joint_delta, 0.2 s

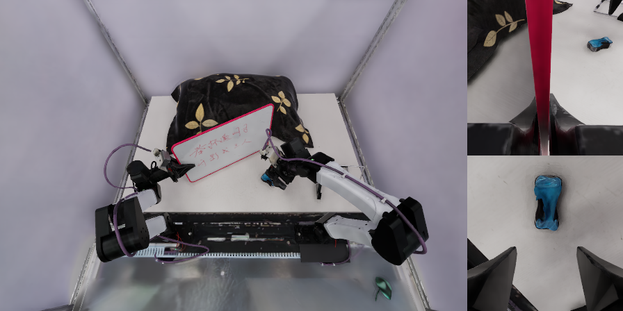R joints 32 70 47 -39 -11 -20, 210 -146 92, 27 41 -87, 83 -56 0, 64. L joints 19 70 10 59 81 -1, 247 213 145, 47 -88 0, -88 -47 5, 3. Camera -111 13 855, 49 3 -87, 1 -100 -3

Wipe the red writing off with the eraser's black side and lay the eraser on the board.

R504510491520502505495 L500500500501500501497
